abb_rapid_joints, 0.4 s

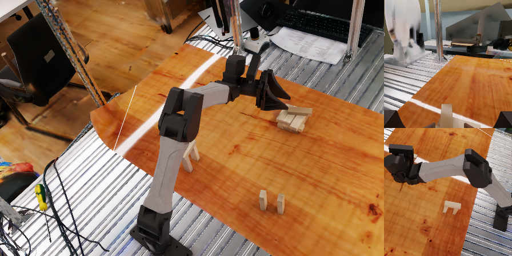R joints 9 140 105 9 77 26, 576 -67 92, 36 -93 -10, -93 -36 1, 42. Camera -165 -516 1002, 41 53 -74, 63 -76 -19
MoveAbsJ [9.5,140.5,105.1,8.8,77.3,25.8], vmax, fine, tool0;
g_MoveTo 41.9;

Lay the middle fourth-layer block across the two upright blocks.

MoveAbsJ [9.5,144.7,109.1,9.7,78.6,25.2], vmax, fine, tool0;
g_MoveTo 41.8;
